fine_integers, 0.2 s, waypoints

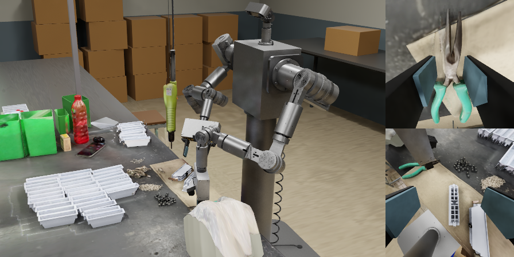R 361 104 141, 42 48 -77, 75 -66 0, 82. L 409 300 15, 0 0 -100, -26 -96 0, 34. Camera 942 1678 871, -32 -88 -34, -94 34 0
36077,10365,14072,-24767,-11119,-8933,8199,40881,30013,1537,-31130,4164,-67,3374

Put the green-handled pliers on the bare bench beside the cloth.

36077,10367,14074,-24766,-11119,-8933,8172,40884,30009,1587,-31141,4157,-76,0
